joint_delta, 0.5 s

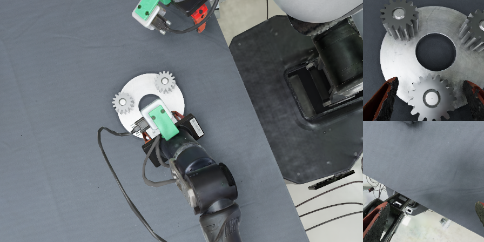R joints 10 134 -21 -33 -89 88, 163 -151 103, -6 24 -97, 36 -90 -24, 83. L joints 0 143 -51 55 53 -19, 282 20 31, 14 -63 -76, -98 -22 0, 61. Camera 294 153 823, -6 -16 -99, -93 38 0

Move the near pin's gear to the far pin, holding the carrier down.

L479484532485519489501
